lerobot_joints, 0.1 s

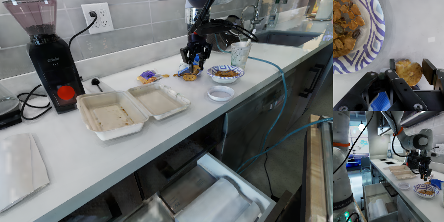R joints -18 11 4 -125 -2 137 14, 542 -133 59, 0 -1 -100, 46 89 -1, 41. Camera 239 466 301, 52 -65 -56, -81 -58 -8
{"j1.pos": -17.6, "j2.pos": 11.5, "j3.pos": 3.7, "j4.pos": -125.0, "j5.pos": -1.7, "j6.pos": 137.2, "j7.pos": 14.4, "grip.pos": 49}

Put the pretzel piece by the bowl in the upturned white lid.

{"j1.pos": -17.6, "j2.pos": 11.3, "j3.pos": 3.7, "j4.pos": -125.3, "j5.pos": -1.2, "j6.pos": 137.4, "j7.pos": 14.5, "grip.pos": 2}
